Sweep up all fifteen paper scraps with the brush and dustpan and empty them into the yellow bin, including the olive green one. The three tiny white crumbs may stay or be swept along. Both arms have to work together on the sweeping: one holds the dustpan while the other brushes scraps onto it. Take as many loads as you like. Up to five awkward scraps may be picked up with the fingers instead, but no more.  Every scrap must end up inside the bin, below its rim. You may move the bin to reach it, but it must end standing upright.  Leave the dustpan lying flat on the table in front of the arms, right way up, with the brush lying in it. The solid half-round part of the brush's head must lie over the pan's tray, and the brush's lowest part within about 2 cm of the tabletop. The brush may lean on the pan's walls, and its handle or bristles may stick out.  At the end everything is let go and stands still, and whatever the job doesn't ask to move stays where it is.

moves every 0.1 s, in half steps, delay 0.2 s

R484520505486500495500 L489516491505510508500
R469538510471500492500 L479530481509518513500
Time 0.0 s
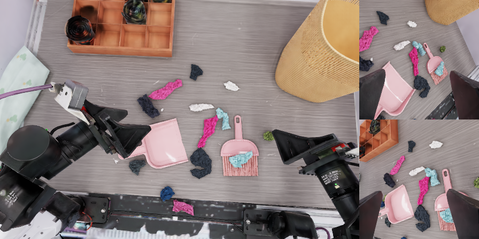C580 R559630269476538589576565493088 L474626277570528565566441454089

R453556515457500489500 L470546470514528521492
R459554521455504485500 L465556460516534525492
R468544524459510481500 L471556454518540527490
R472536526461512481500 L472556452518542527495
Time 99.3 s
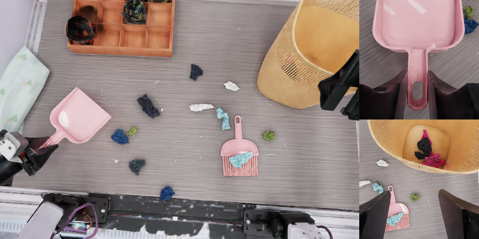C580 R571604287509565575599500489065 L410662267557546568577500436025

R459588459462506501500
R461590459462506501500
R461592461460504501500
R461596465458504499500
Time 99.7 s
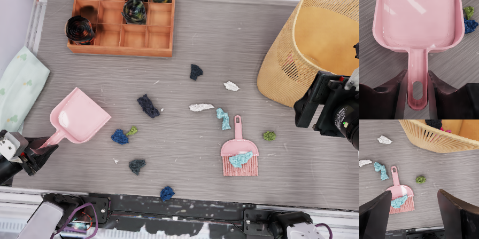C580 R564615280507577564600499491062 L410662267557546568577500436025

R464592469460504499500
R464596471458502499495
R464600471456502499495
R468588474460502499500
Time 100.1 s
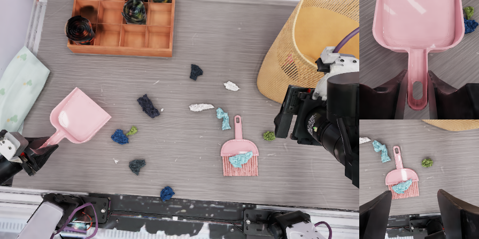C580 R558626275505586550600499492061 L410662267557546568577500436025

R464592475456500501500
R464596473452498501500
R470582474458498501500
R470590472454496501495
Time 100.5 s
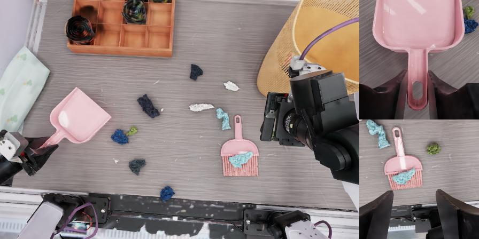C580 R554638273504594535600498493058 L410662267557546568577500436025

R470592472452496501495
R476576476460498501500
R476584476454496501500
R476586476452494503500
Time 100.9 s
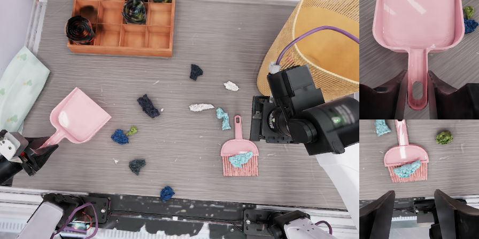C580 R550649271503599516600498496054 L410662267557546568577500436025

R480570479460496503500
R480582477456494501500
R482584477454494501500
R486568479462494501500
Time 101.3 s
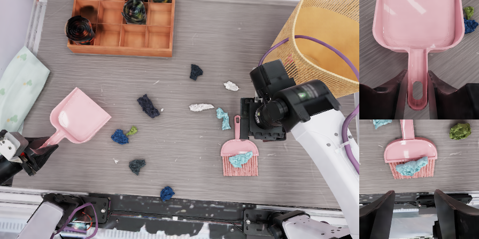C580 R548659269501600499600499497054 L410662267557546568577500436025

R491572491462494501495
R494564500470494502495
R496562506472494502500
R497546508478496502500
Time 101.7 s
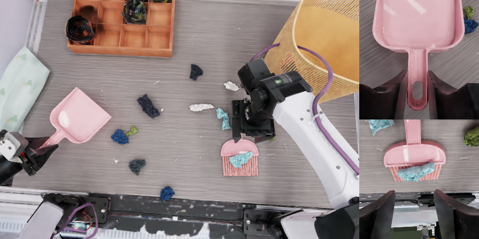C580 R545669269501599484600499500050 L410662267557546568577500436025

R497530518486496501500
R500518522492498501500
R502518524494498500500
R503520516492498499500
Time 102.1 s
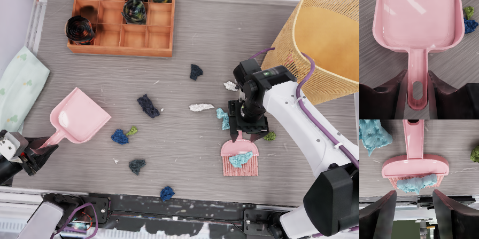C580 R545675272500598478600500501050 L410662267557546568577500436025

R503520512492498499500
R503518510492498499500
R503518512492498499500
R505518512492498499500
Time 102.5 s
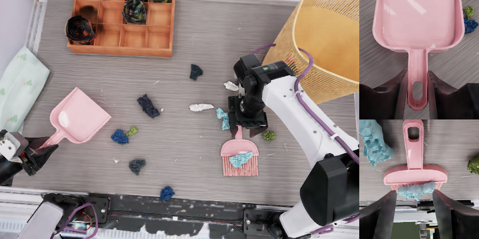C580 R546677275500598478600501501050 L410662267557546568577500436025

R503516510492498499500
R502512504492498499500
R502508498492498499500
R502506496492498499500
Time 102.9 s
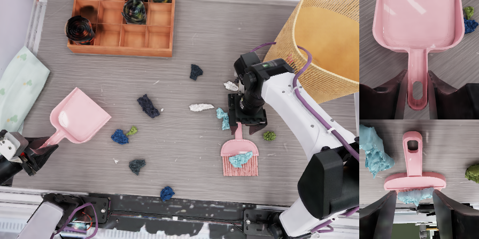C580 R546679277499598478600501501050 L410662267557546568577500436025

R502506496492498497500
R502506494492498497500
R501502492492500499500
R503498490494500498500
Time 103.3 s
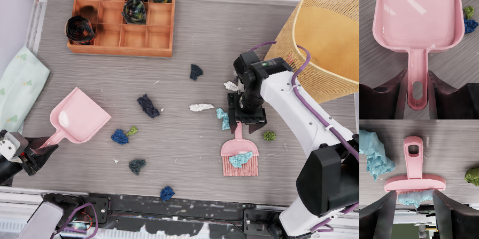C580 R546680278500597478600501501050 L410662267557546568577500436025

R503496492
R502496496
hold
hold
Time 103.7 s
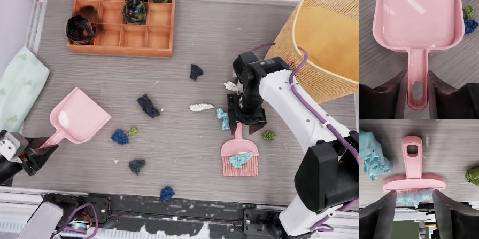C580 R546680276500597475600500501050 L410662267557546568577500436025

hold
hold
R498506502502500500490
R496512502502500500490
R496514500502500500492
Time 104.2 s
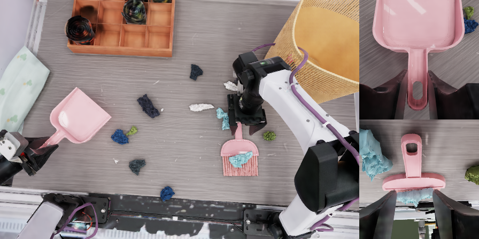C580 R546680276501597474600500501047 L410662267557546568577500436025

R496520502
R496524500
R498526498
R500530496
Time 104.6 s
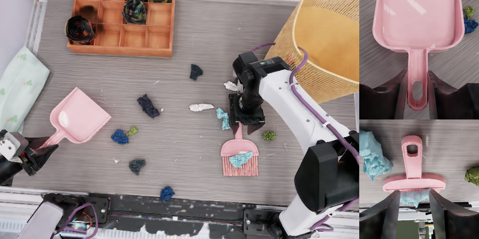C580 R546680277500597476600500501040 L410662267557546568577500436025

R500534494
R501534490
R501536490
R501536488
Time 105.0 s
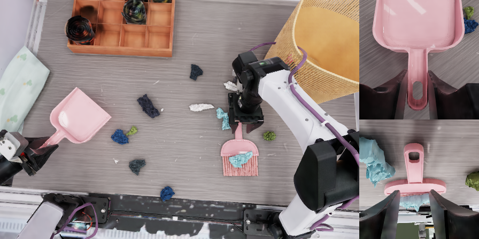C580 R546682278500597477600500501040 L410662267557546568577500436025

R501532490
R501534488
R501536490
R501534490
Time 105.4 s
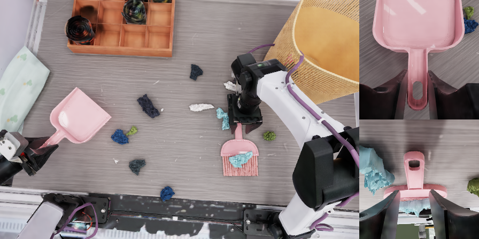C580 R546684278500597477600500501040 L410662267557546568577500436025

R501536488
R501536488
R503532488
R503534488
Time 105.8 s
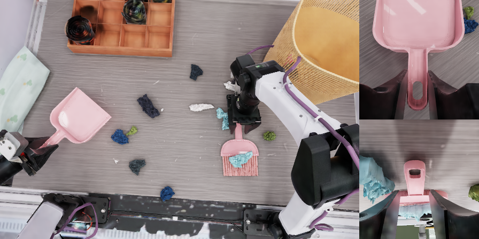C580 R546687278500597476600501501040 L410662267557546568577500436025

R501534490
R501534488
R501536488
R503540488
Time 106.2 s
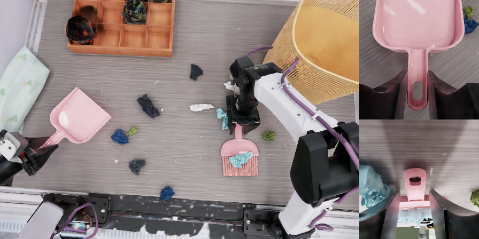C580 R546688278500597477600501501040 L410662267557546568577500436025

R500500500500500500500
R500500500
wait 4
R500502498500500500461
R500502500500500500461
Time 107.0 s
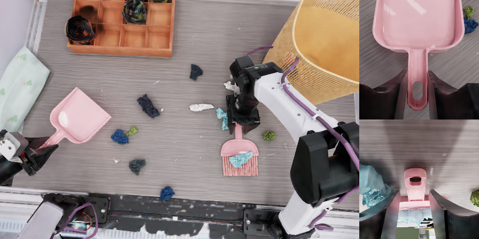C580 R546688278500597477600501501040 L410662267557546568577500436025

R500502500500500500474
R500502500500500500480
R500502500500500500480
R500502500500500500480
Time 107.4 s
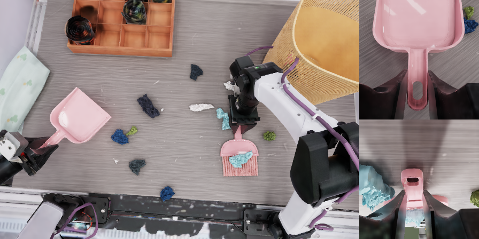C580 R546688278500597477600501501022 L410662267557546568577500436025

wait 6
R500472500514500499490
R502442502526500498490
R489416509538498499490
R475394516546494499490
R448410528542488501490
R432438529532484500490
R421460538526482500490
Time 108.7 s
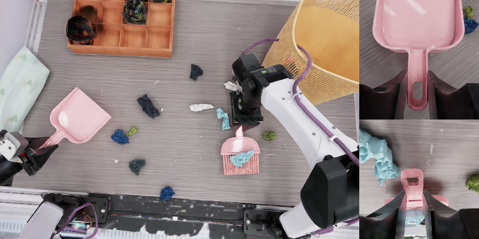C580 R543676280499600495600501506022 L410662267557546568577500436025

R438470535520488501490
R444474536520490501490
R446476536518490501490
R437472545522488500490
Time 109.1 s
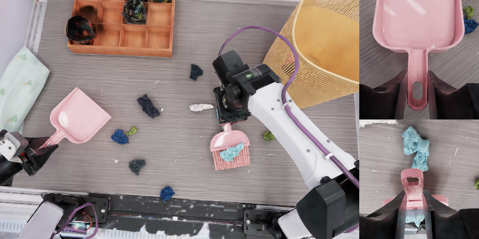C580 R532672284497600503599502517022 L410662267557546568577500436025

R427468545524486502490
R425462546532484506490
R423456548541484509490
R441460542539488509490
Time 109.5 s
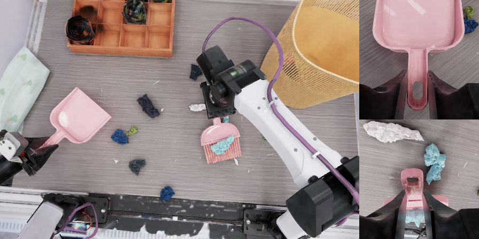C580 R522669288496599511597501525022 L410662267557546568577500436025

R443452542545490513490
R449440542551490516490
R458428531557492518490
R467422516560492520490
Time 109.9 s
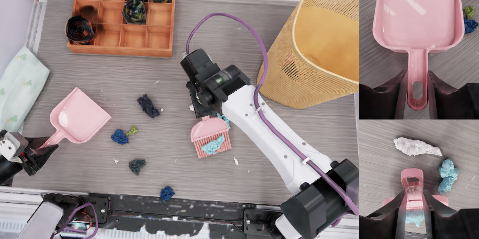C580 R514668292492597523595501531022 L410662267557546568577500436025

R478418508562494522490
R484420507562496524490
R488418505564496525490
R488416505566494527490
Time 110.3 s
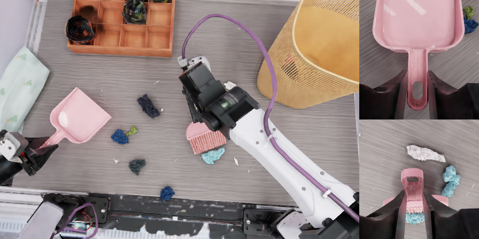C580 R512662289484589542593500536022 L410662267557546568577500436025

R490410499568492529490
R492402495570490531490
R493398492571488533490
R493396490569486533490
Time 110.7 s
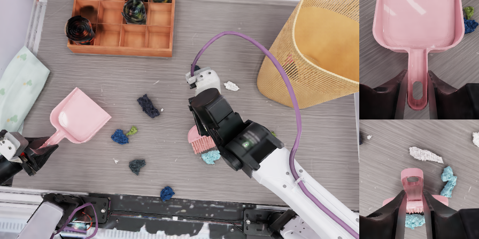C580 R514656284473576560591500540022 L410662267557546568577500436025

R496404498560486532490
R496414506552486528490
R499422510546484525490
R501430510540482525490
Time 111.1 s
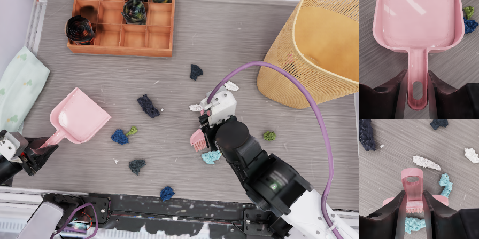C580 R516647280461557573588500547022 L410662267557546568577500436025

R509438507536486523490
R511440507532490522490
R506446506530492520490
R504450506527494518490
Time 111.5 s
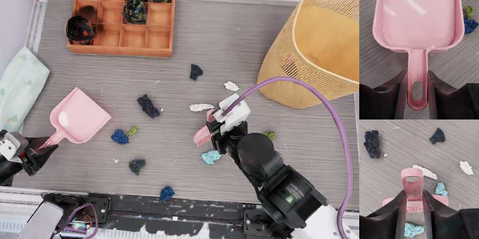C580 R519643280454546576585499552022 L410662267557546568577500436025

R505456508525496516490
R507456508523496514490
R509454507523498516490
R506456506523498514490
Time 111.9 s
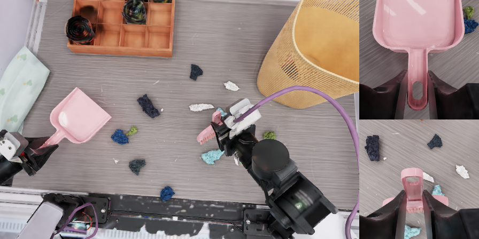C580 R521642279452542577584499553022 L410662267557546568577500436025

R500458506521498515490
R494460506519496513490
R493462509517498513490
R493464509517498511490
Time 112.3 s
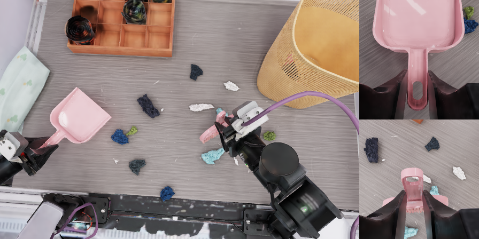C580 R523641279451539578584499554022 L410662267557546568577500436025

R493464509517498511490
R495466508515498511490
R494470506513500509490
R496478506509500507490
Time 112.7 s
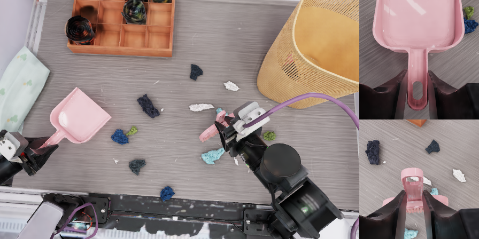C580 R523639279449535579584499555022 L410662267557546568577500436025

R496488504504500504490
R498496504
hold
R500504500
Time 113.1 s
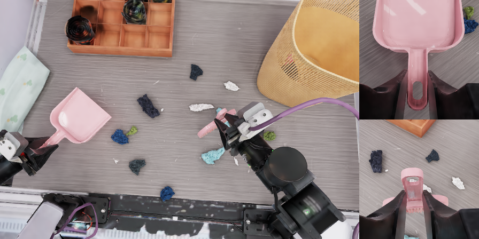C580 R522636280448530580584500555022 L410662267557546568577500436025

R500504500
R500504500
R500504500
hold
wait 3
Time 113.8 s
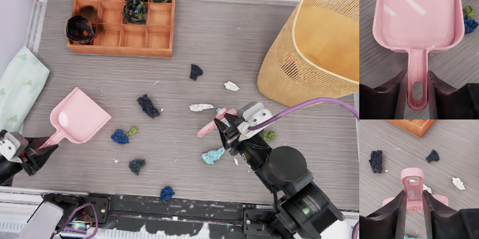C580 R522636280448530580584500555022 L410662267557546568577500436025

R470500498500492500490 L511502519500508500490
R440500496500486500490 L523504536500516500490
R414496496502480502490 L532506554500522500490
R422478498506482506490 L522504549500516498490
R420456506511484511490 L516502557502514498490
R415444510513484513490 L515500565504516500490
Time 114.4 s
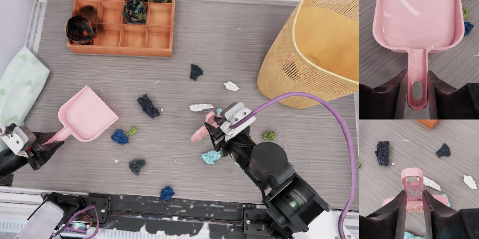C580 R513643278443537573578500562022 L415663271565547560569499427025

R396448507513478513490 L522496577506522502490
R414456504511482511490 L517492567506518502490
R418458504511482511490 L515492567508516501490
R414456502511480511490 L517494571508518501490
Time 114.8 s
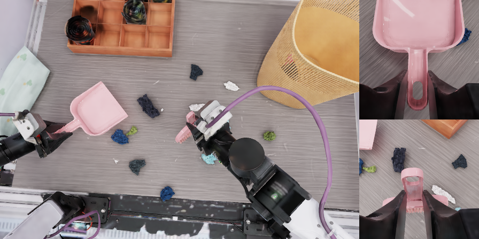C580 R501642279436536568573500569022 L420665279572547552560496420025

R396452501511476513490 L528496578508524501490
R412456500511480511490 L523494567508518501490
R412458498511480511490 L523492567508518501490
R410458498511478511490 L525492568508520501490
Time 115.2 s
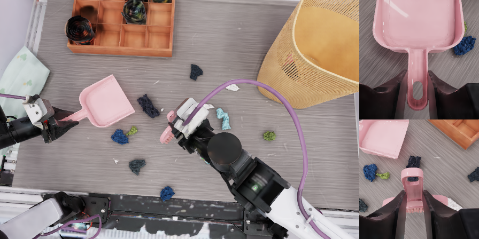C580 R490641279429535562566501575022 L424666287577547543551496414025

R394454498513474511490 L532494578508526499490
R412458496511478511490 L525496564508520499490
R413460494511478509490 L526496558508520499490
R411460494511478511490 L528492558510522499490
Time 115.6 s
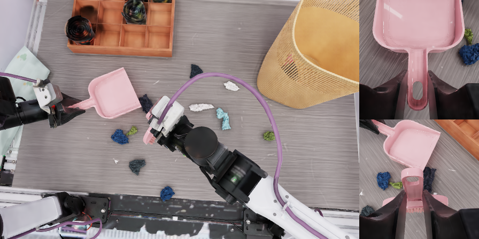C580 R478641279423534555558502581022 L428667296582547534541495409025

R395458496511474511490 L537492570510526499490
R411462492509478509490 L532494554508522497490
R411464490509476509490 L533496544506522498490
R409462491509476509490 L531492540506522496490
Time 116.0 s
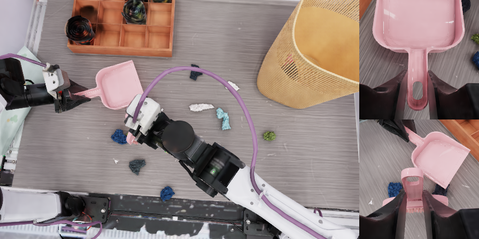C580 R466641279418532547550502586022 L432668305584547527531498405025

R397462491509472509490 L536492548506524496490
R415468488509476507490 L533492536504520496490
R417476484506476506490 L525492516504514496490
R415478484506476506490 L516488503502508496490
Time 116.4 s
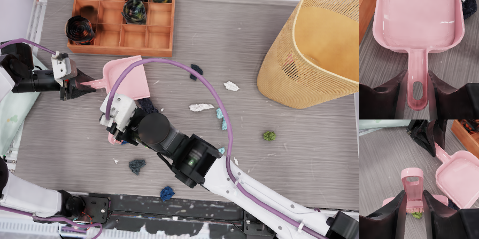C580 R453639279413530539541502591022 L435668312586547519522499402025

R399476485506474506490 L510486501504504496490
R419482484504478506490 L510486503504504496490
R428500481504480502490 L510488505504504496490
R440508480502484502490 L510488505504504496490
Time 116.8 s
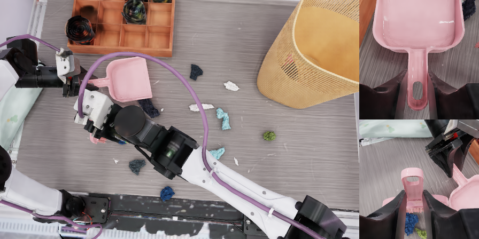C580 R440638279409527531533501595022 L436668312587547517520498402025

R441506484504486502490 L508490505504502496490
R457514483504490504490 L508494503
R473514484504492504490 L506498500
R483508489504494506490
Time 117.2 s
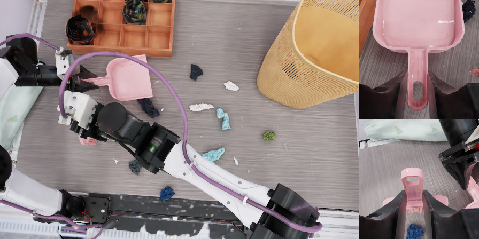C580 R434644278408529526528502596022 L437667312588545516519499402025

R487500491507496508490
R489506491506496506490
R491514489504496504490
R493520488
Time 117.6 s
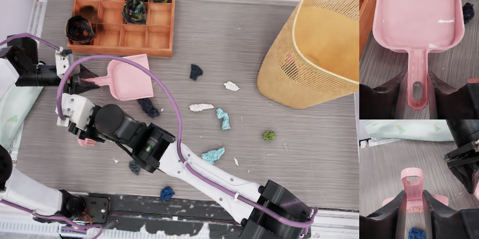C580 R432644278407527525527501596022 L437667312588544516519499402025

R493524488
R493524488
R493520488
R493514488
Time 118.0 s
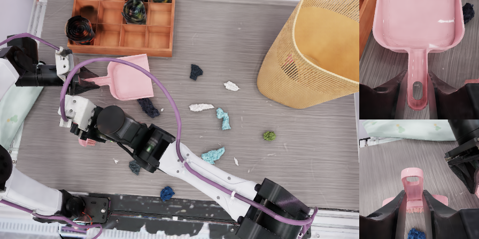C580 R432647278407527525527501596022 L437667312588544516519499402025

R495506488
R495504488
R495504488
R495504488
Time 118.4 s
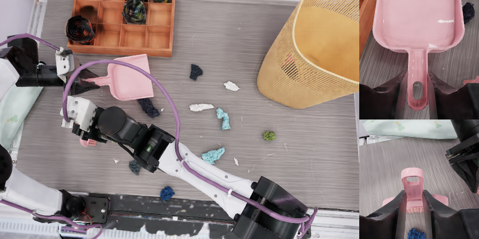C580 R432648278407527525527501596022 L437667312588544516519499402025

R495504488
R495502488
R495500490
R495500492
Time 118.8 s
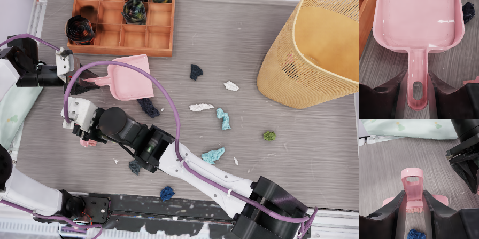C580 R432649278407526525526501597022 L437667312588544516519500402025

hold
hold
hold
hold
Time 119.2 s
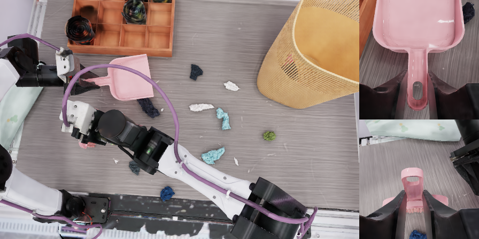C580 R431649277406525524525500597022 L437667312588544516519499402025

hold
R502508502
R502512502
R500516502
R500516502
R500514504
R500512504
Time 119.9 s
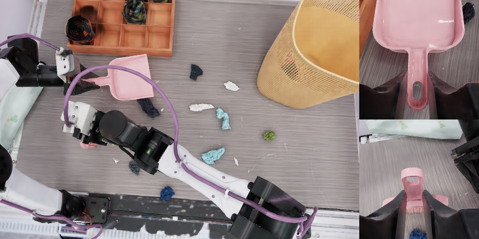C580 R431651277407526524525500597022 L437667312588544516519499402025

R500510504
R500512504
R500516504
R502522504
